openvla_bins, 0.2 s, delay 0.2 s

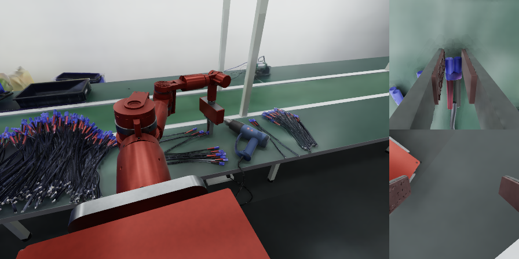R 433 572 -25, 15 81 56, 83 21 -52, 94. L 81 10 994, 0 82 58, 46 51 -73, 17. Base. Head 72 34. Camera 609, 0 -81 -58

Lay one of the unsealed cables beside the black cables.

128 128 128 128 128 128 255 130 131 128 129 131 129 30 128 128 128 128 128
